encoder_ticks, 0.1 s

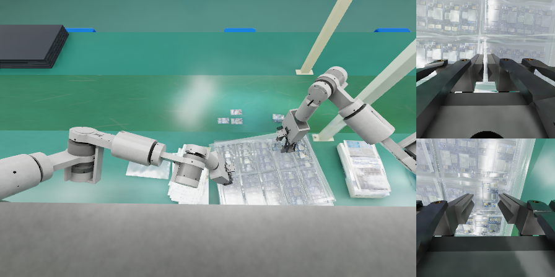R joints 128 -67 -117 -84 42 103 -58, 483 -310 109, -1 -1 -100, 98 19 -1, 44. L joints 44 100 -5 -77 -33 65 -27, 341 -78 89, 7 -34 -94, -98 -19 0, 6. Torso joints 10. Base. Camera 107 2 898, 46 1 -89, 1 -100 -1
3499,1288,712,1096,2531,3223,1389,44,2554,3191,1994,1167,1668,2788,1743,6,10,0,0,2048

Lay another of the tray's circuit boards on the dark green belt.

3497,1285,705,1105,2521,3208,1388,45,2554,3195,1996,1168,1668,2787,1744,0,10,0,0,2048
